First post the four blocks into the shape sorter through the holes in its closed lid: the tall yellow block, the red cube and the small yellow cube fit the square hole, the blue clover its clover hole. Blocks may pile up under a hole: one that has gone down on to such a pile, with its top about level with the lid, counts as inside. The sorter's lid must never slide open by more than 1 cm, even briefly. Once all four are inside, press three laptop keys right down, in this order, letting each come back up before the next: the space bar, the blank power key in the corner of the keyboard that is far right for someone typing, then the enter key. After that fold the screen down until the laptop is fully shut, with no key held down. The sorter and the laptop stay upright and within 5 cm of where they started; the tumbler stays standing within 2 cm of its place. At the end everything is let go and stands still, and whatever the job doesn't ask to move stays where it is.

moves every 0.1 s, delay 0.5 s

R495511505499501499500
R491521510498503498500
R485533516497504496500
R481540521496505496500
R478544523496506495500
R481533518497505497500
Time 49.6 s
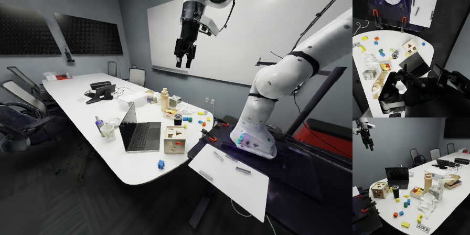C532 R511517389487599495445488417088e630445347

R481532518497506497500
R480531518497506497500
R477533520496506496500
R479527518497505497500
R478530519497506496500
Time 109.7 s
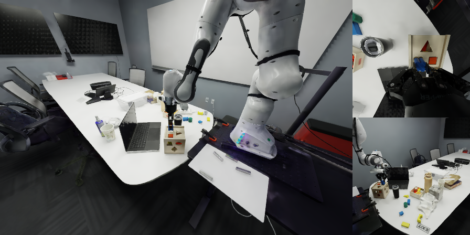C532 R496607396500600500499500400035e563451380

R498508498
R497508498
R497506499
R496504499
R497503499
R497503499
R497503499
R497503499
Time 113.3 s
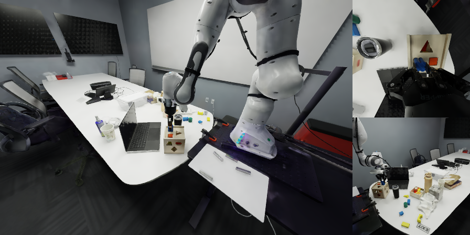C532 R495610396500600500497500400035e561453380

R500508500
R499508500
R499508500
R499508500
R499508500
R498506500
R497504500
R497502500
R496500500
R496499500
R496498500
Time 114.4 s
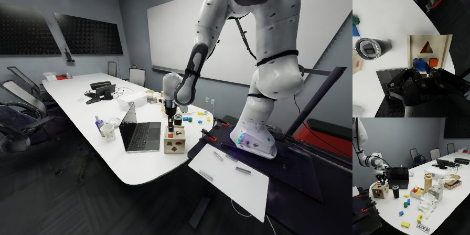C532 R496612395501600500498500400035e560453381

R497498501
R499498501
hold
hold
R499499500500500501514
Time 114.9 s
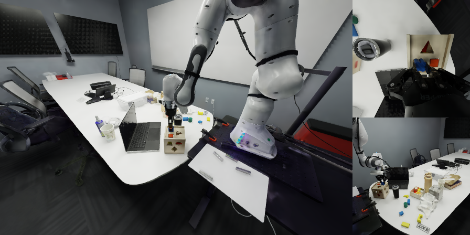C532 R496613395501600500498500400035e559454381

R499499500500500501509
R498489501500499501509
R497479501
R485478506
R474481509499498499500
R470487511499497497500
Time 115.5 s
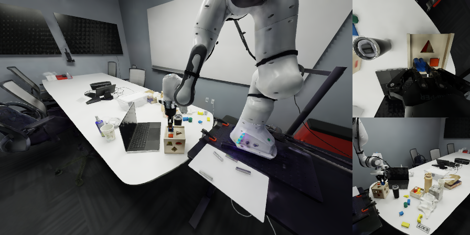C532 R495613395501600500498500400038e559454381

R465496512498496497500
R462504513498496497500
R460511513498497497500
R458515513497497496500
R457517514497497496500
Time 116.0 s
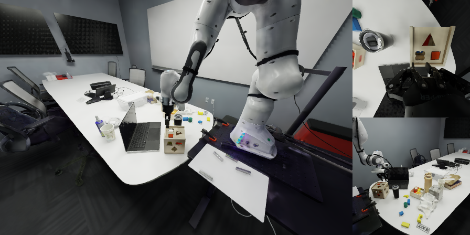C532 R489607398498600502498502400043e560453381

R456517514497496496500
R456518514497496497460
R455519513497496497460
R456519513497497497460
R457524512497497497470
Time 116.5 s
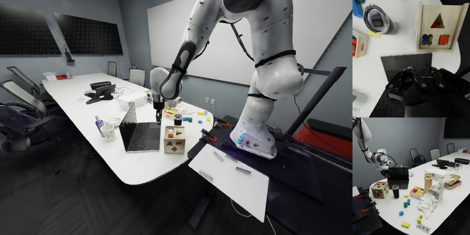C532 R474606404498600503500503400043e554458383

R458528512497497497480
R460530511497496497490
R468539509497497497500
R475546506497497497500
R481550504497497497500
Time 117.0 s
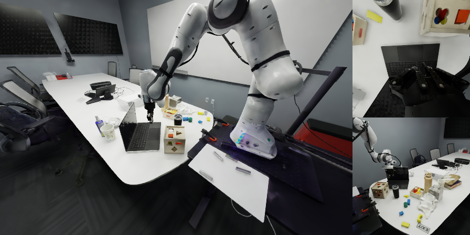C532 R458610410498600503503503400015e545468386

R488551502497498497500
R492547501497498498500
R496540500497498498500
R497533500498498499500
R497523500
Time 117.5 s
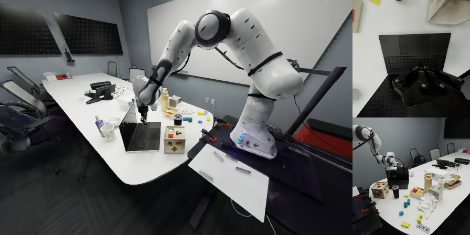C532 R446621414498600503505503400000e536482389

R497519500
R497517500
R498516500
R498516500
R499515500
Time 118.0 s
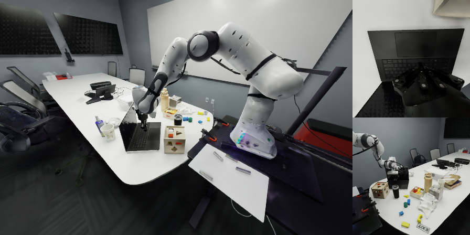C532 R444635415501600502505501400000e531494391

R499514500
R499513500
R499511500
R499510500
R500508500
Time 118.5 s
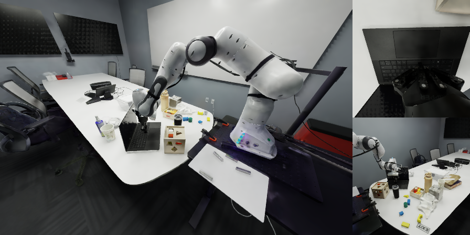C532 R443640415501600501506501400000e530498391

R500508500
R500507500
R500506500
R500505500
R501505500
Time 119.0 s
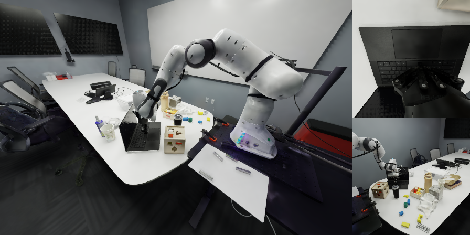C532 R443642415501600501506501400000e529500391

R501505500
R500504499
R500502499
R499500498
R499499498
R499499498
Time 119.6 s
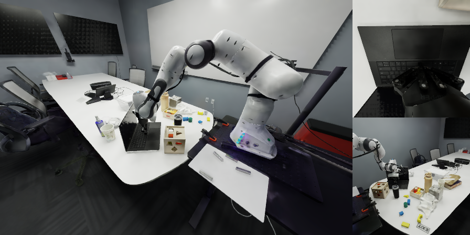C532 R443643415501600501506501400000e529501392

hold
hold
hold
hold
hold
